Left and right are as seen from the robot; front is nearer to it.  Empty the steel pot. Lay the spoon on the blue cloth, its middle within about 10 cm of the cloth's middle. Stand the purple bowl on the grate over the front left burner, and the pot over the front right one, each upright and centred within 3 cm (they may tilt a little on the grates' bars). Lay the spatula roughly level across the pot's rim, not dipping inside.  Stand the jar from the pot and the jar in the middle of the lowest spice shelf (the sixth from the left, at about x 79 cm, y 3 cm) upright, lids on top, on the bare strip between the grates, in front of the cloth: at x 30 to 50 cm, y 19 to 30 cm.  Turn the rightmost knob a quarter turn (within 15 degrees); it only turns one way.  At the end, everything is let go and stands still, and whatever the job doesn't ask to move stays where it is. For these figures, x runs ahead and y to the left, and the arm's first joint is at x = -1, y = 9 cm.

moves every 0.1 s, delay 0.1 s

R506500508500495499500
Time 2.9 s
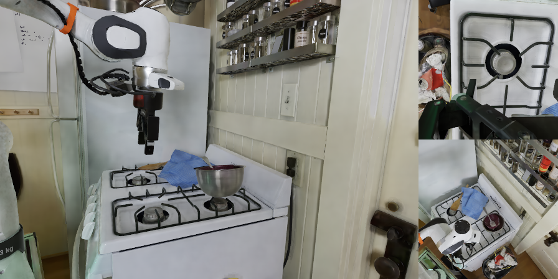C510 R459535404490599508455488588087e364448339

R511501516500489499500
R520501527500482498490
R528501535500478498490
R534501539499475498492
R537502540499474498500
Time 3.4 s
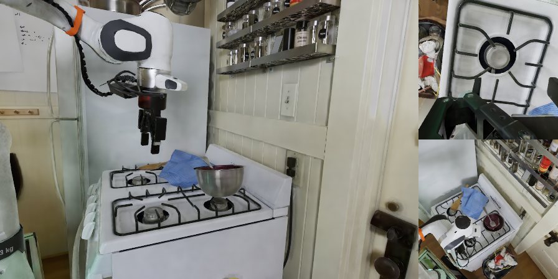C510 R462536411491599507440489580077e369446341

R538502541499473498492
R539502540499473498492
R539502540499473497494
R539501540499473497500
R539501540499473497492
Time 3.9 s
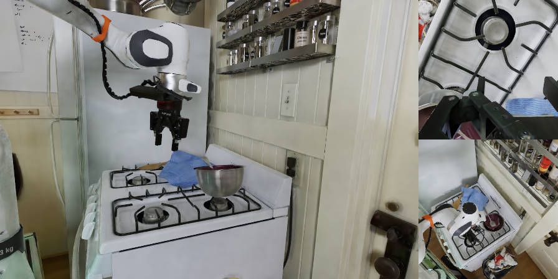C510 R472537425492600505417490556069e384442351

R540501540499473497492
R540501540499473497494
R541501540499473496500
R540501541499473496492
R540501541499473496492
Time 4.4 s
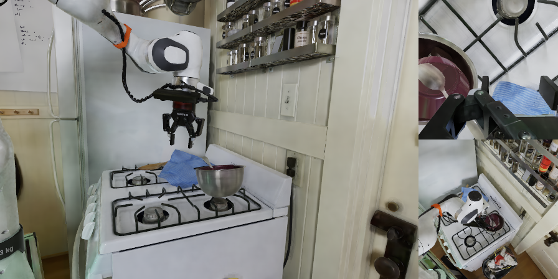C510 R482538439493600502404493525060e396442363

R540501541499473496495
R540500541499473496500
R538500539499475496493
R534500535499477497492
R529499530499480497493
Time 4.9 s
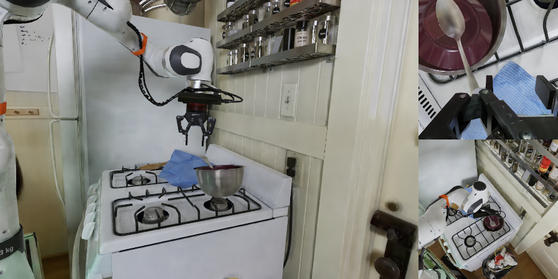C510 R492539453496600501400496493049e406445374

R522498521499486498500
R518497517498489498500
R516496514498490499500
R514496513498490499500
R513496512498491499500
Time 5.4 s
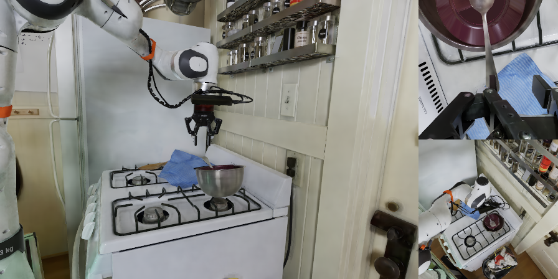C510 R498540460498600501402499478046e411448380

R512497511498492499500
R511497510498493499500
R510497509498493499500
R510496508498493499500
R508496506499495500500
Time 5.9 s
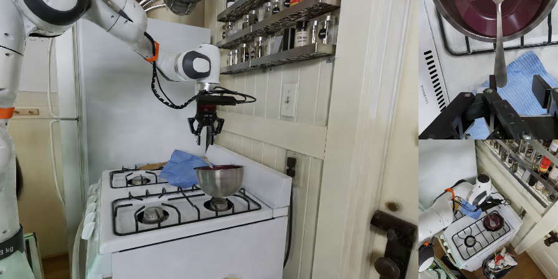C510 R501540464499600501405500470046e414450384

R507496503499497500500
R505496502
R504496501
R504496500
R504496500
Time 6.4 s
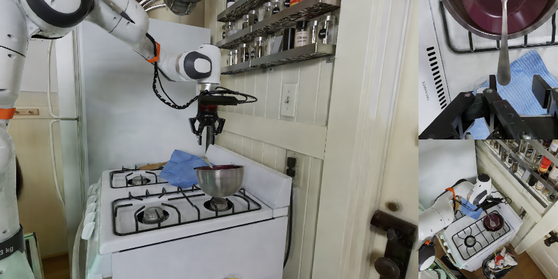C510 R502540465500600501405500467046e414451385

R504496500
R503498500
R503499499
R502500499
hold
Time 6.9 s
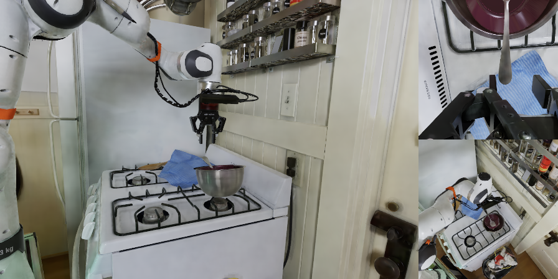C510 R503539466499600500406500466046e415451385

hold
hold
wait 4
R499510500
R499521500
R499534500
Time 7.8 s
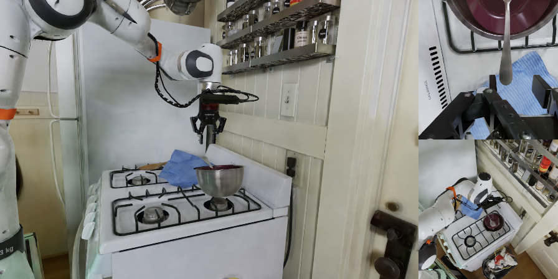C510 R503540465499600500406499466046e416452386

R500543500
R501545501
R500542501
R500535501
R500529501
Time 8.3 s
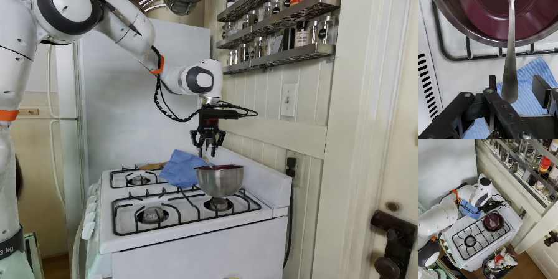C510 R502553465498600498406497466046e418454388

R500521501
R500516500
R500510500
R500507501
R500504501
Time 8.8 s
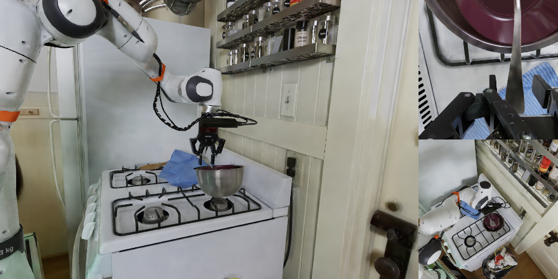C510 R502560465498600498406497466046e419455390

R500504501
R500504501
R500504501
R499503500501499499460
R498501499501499499460
R498499499501500499460
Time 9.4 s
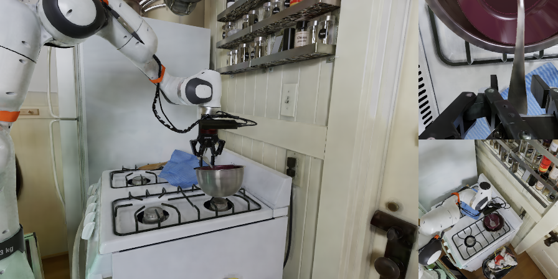C510 R503561466499600499406499466038e419455389

R498498499501500500467
R498497499500500500476
R498497499500500500480
R499497500500500500480
R499498500500500500480
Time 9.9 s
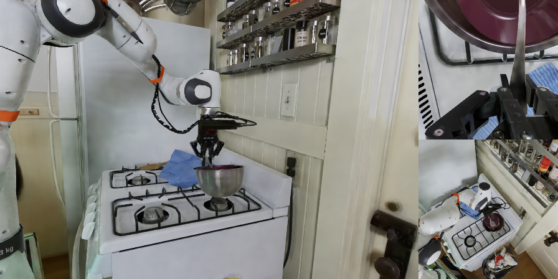C510 R503561466500600500406500466021e419454389

hold
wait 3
R500494500
R500487500
R500474500
R499464500
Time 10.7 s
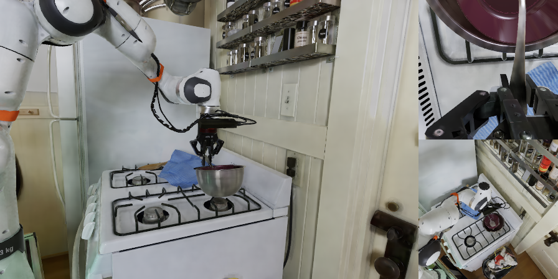C510 R503559466500600501406501466021e418454388

R499452499
R500443500
R501457500
R502474500
R502491499
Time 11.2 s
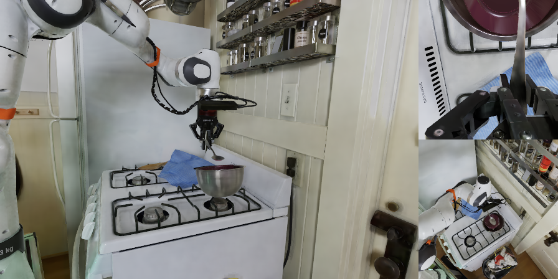C510 R502543466501600502406501465021e415451385

R502500500
R503502500
R505501501
R505501502
R504500501
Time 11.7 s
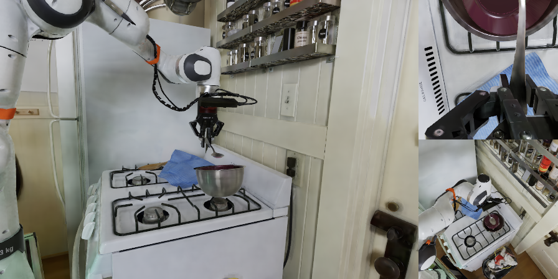C510 R501542465500600500406500465021e415451385

R502500501
hold
hold
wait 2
R496499509499507500490
R493500520499513500490
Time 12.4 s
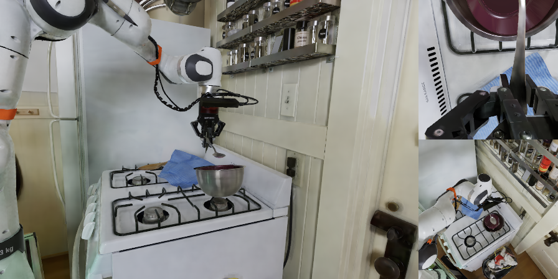C510 R503542466500600500406500465021e416452386

R490500532499519500490
R489502541498522500490
R489505545498524500490
R491506547497525500490
R492510546497525500490
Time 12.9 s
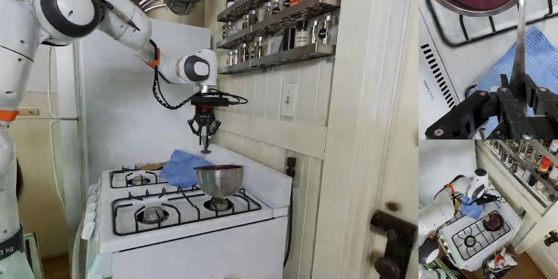C510 R498542477499600499400499491021e417455391

R493512546497525500490
R494516545497525500490
R494519544497524500490
R494522543498523500490
R494524543498523500490
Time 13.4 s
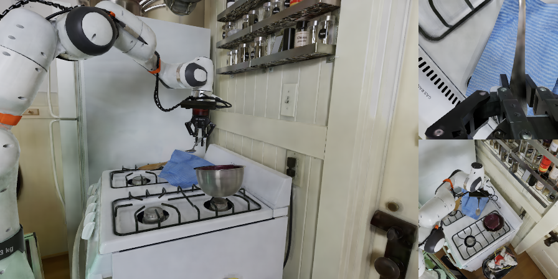C510 R494547492498600496403499523021e420462401

R493526541498522500490
R493527541498522500490
R493530537499519500490
R494530532500515500490
R496523524500511501490
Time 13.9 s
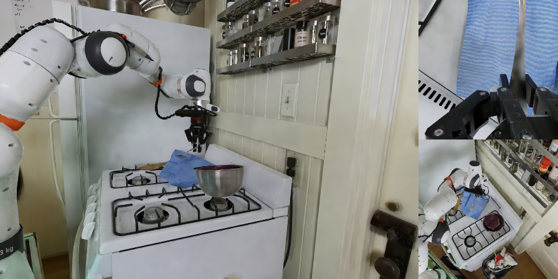C510 R491556503497600494412500547021e423471411

R498520517501507501490
R499517513501504500490
R499516510
R498512509
R498511509
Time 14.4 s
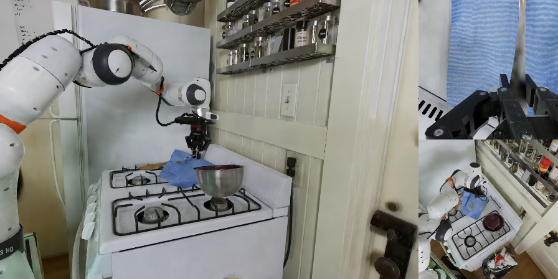C510 R490564507496600492416501555021e425478415

R499510509
R499510509
R499511509
R499511508
R498511508
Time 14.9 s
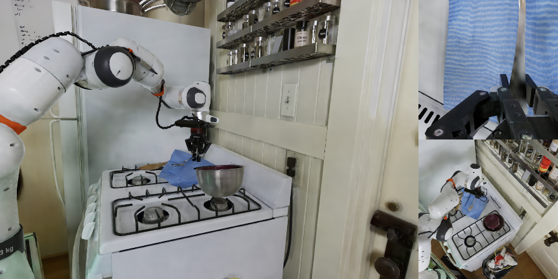C510 R490568508495600492416501555021e425479416

R498508507
R498506507
R497504507503500499515
R497502507503500499515
R497502506503500500515
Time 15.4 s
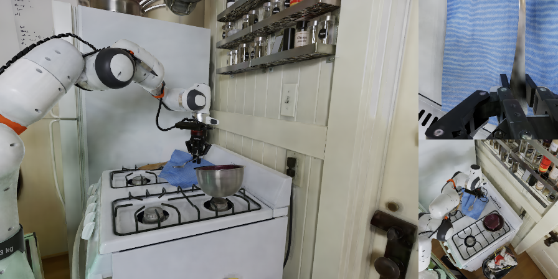C510 R491570508496600492416501555024e425480417

R497502506502500500508
R497503504
R498503502
R499502501
hold
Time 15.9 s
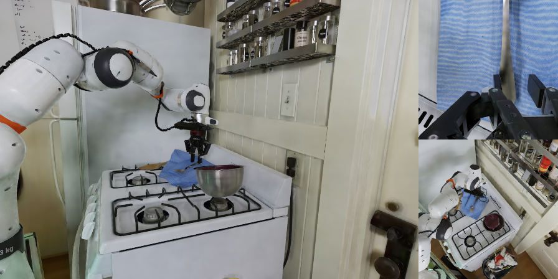C510 R490570510496600494417500555036e425480417

hold
hold
hold
hold
hold
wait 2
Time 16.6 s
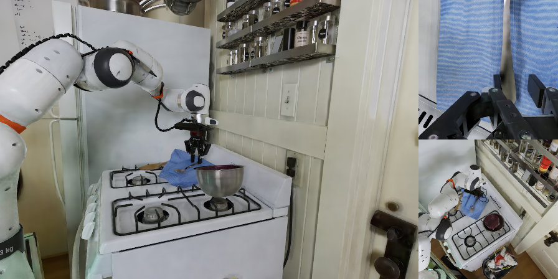C510 R490571510496600494417500555036e424480417

R500491498
R500482497
R501464493
R502449489
R505443476500503500500
R508444464499505500500
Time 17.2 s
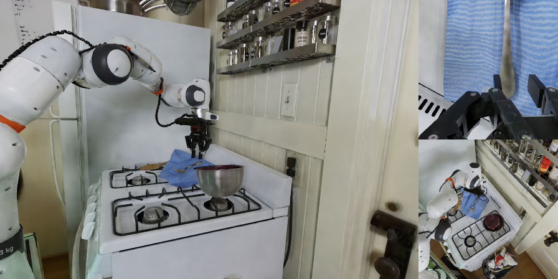C510 R491563509497600495416500555036e424477415

R510459454499506501500
R509474448499507501500
R507485447498507501500
R506491448499507501500
R506492451500507500500
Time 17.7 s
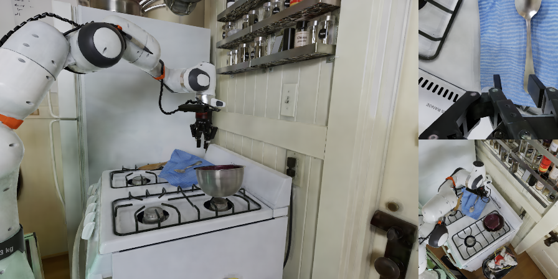C510 R497550495497600495421501561036e422467407

R507492452500507499500
R507491452501507499500
R507490452501507499500
R508490452501507499500
R508490452500507499500
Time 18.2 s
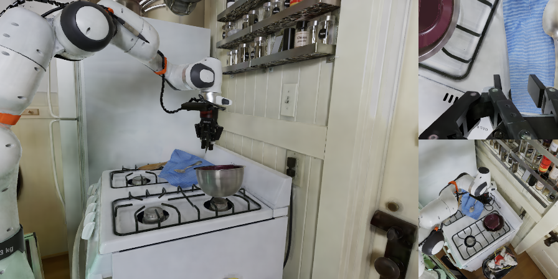C510 R502548481497600496426501568036e420460399

R508490453500506498500
R508490453500506498500
R509490453500506498500
R510490453500506498500
R510490453500506497500
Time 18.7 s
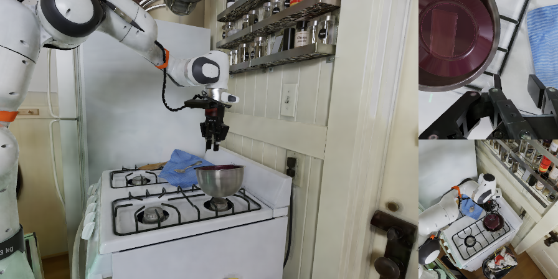C510 R508544463497600497434500575036e418454390

R511490453500506497500
R510490453499506497500
R511490453499506497500
R507493466499504497500
R506493469499503498500
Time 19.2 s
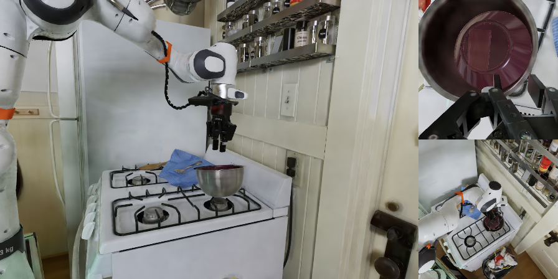C510 R513542448498600498440500580036e416451383

R505494472499503498500
R506494472499503498500
R505495478499502498500
R504495480498501497500
R504495483498501497500
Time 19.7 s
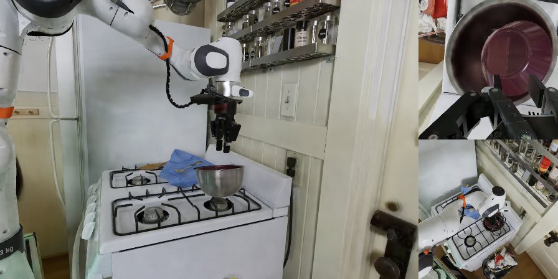C510 R516540438498600499445500583036e415449379

R504495483498501498500
R504495484
R504495484499501498500
R503496485
R502496485498501498500
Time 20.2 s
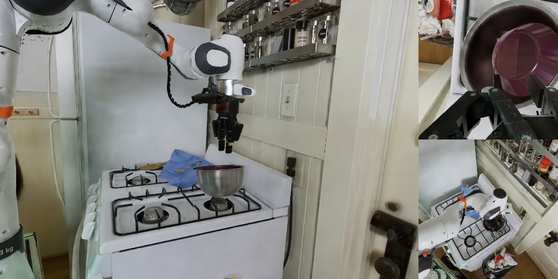C510 R517539434499600499446500584036e415449378

R502496487
R502496489
R501496492
R501497493
R500497494
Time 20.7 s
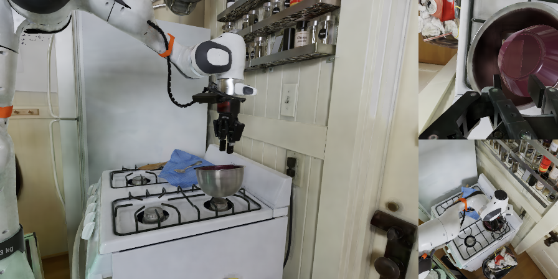C510 R518539432499600499447500585036e414448377

R500497494
R501497494
R500497496
R500498498
hold
hold
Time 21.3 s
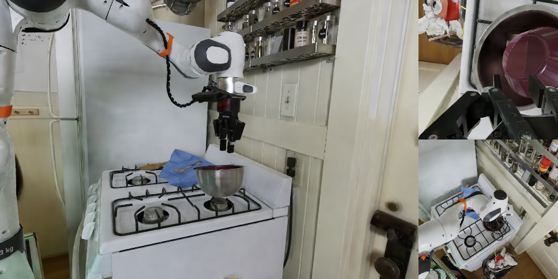C510 R518538430500600498446502584036e414448376

hold
hold
hold
hold
hold
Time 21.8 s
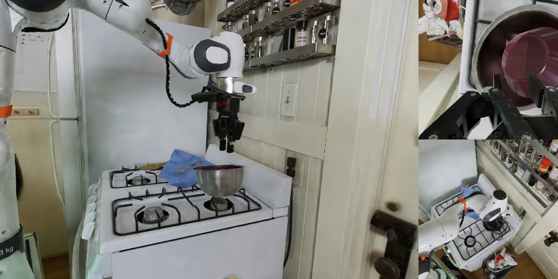C510 R518538430501600498447502585036e413448376

hold
R501510500
R501519499
R501529498500500499500
R502535498
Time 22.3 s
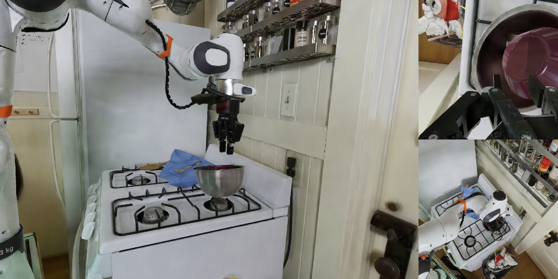C510 R518539430501600498447502585036e413448376

R502536499
R503534499
R503528500
R503523500501500500500
R503517500
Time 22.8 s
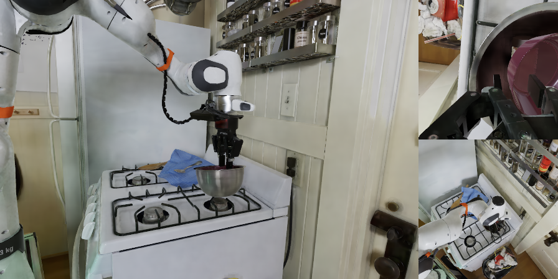C510 R518551429502600497447503585036e415449377

R503513501
R502509501
R502506502
R502504503
R502503503
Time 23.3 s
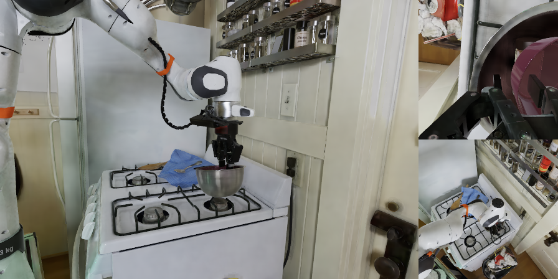C510 R518555428503600497448504585036e416449378

R502503503501500500465
R502503503501500500465
R502502502501500501467
R501501502500500501477
R502500501500499500485
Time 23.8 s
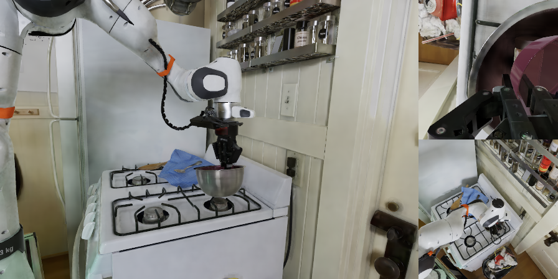C510 R519556429503600498448503585011e416449378

R502499501500499500494
hold
hold
hold
hold
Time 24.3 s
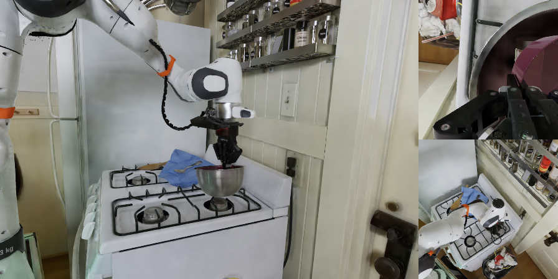C510 R519556429503600498448503585003e416449378

hold
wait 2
R499491500
R499483500
R498469499
R496457498
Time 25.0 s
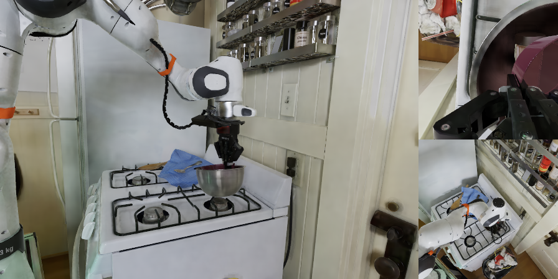C510 R520554430503600499447503585003e416449378

R495442497
R494431495
R493447494
R494467493
R494487492
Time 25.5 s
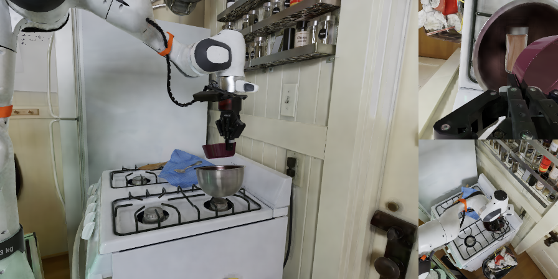C510 R520536431503600501447501585003e414448375

R495498492497500501497
R496500492497500500497
R497500493497500500497
R497500493
R497499495
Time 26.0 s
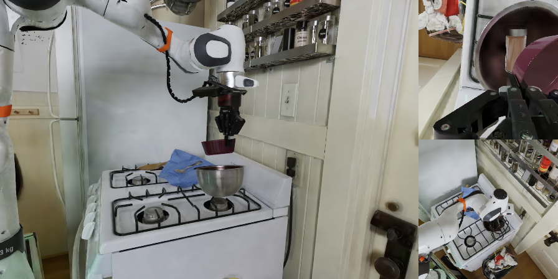C510 R520534430502600500447502585003e413447375

R498499497
R498499499
R498499499
R498499500
R497499500
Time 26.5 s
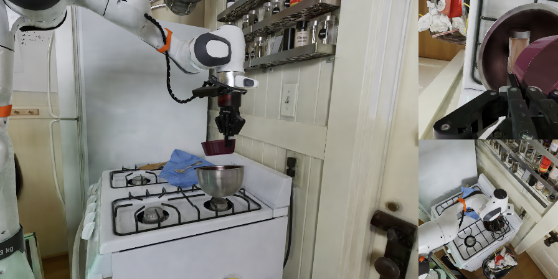C510 R520534429502600498446503584003e413447375

R497499500
R498500500
hold
hold
hold
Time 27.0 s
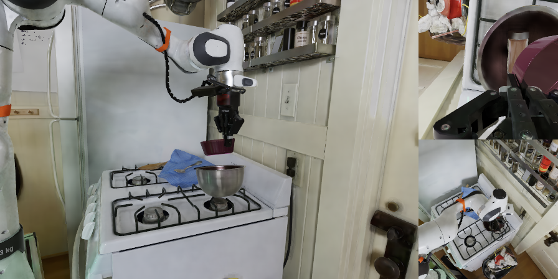C510 R519534429502600498447503585003e412447374

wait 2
R490500501501501500498
R478500501502501501498
R465500502503501501497
R456500502504502501498
R452500503505502501498
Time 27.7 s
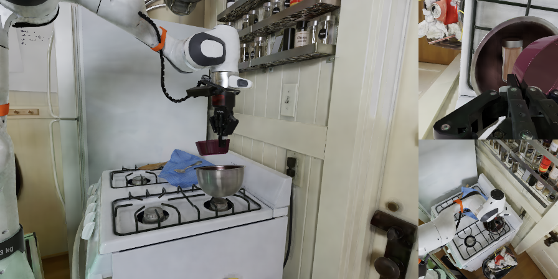C510 R513534429500600499448501585003e409446372

R451501502505502501498
R451504502506502500498
R452506502506502500498
R452509503506502500498
R453511503506502500498
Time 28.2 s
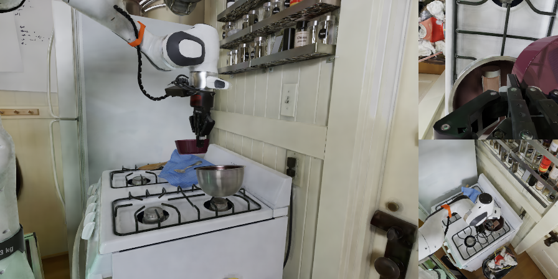C510 R495535430497600502450497587003e399443363

R454513504507502500498
R454515505507503500498
R455516505507503501498
R455517506508503501498
R455517506508503501498
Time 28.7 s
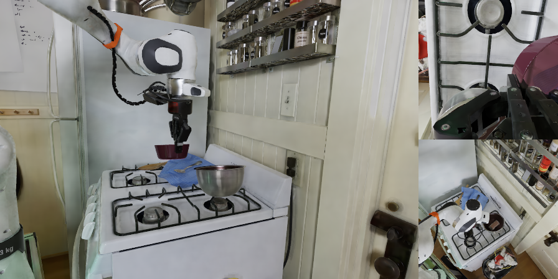C510 R478541429496600506452493587003e390442354

R456517507508503501498
R455517506508503501498
R456516507508503501498
R456516506507503501498
R456515507507504501498
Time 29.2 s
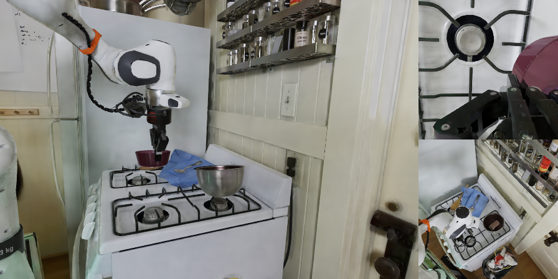C510 R461548430493599511454487588003e382443346

R456515507507504501498
R457515507508504501498
R458516507508504501498
R458516506508504501498
R460519506507503501498
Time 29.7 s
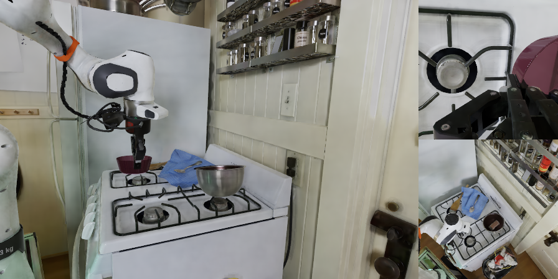C510 R446555431491598515456483588003e376445339

R462522506507503501498
R469528506506503501498
R477530506505503500498
R487524506504503500498
R494522507503503500498
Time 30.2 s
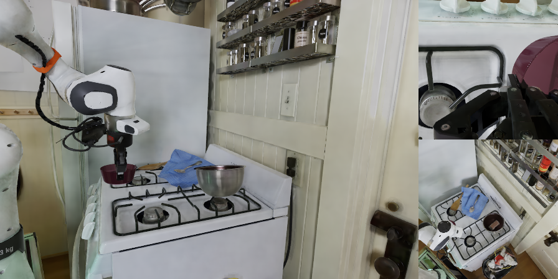C510 R431566430490597520458478588003e373447333

R500520508503502500498
R503519508502502500498
R504516508
R505514507
R505512507
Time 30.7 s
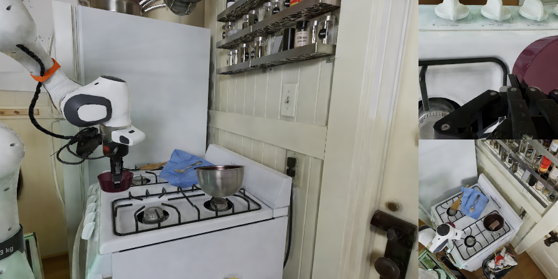C510 R429572430491597521459477588003e375446335

R505512507
R505512507
R506509507
R506509506
R507509506
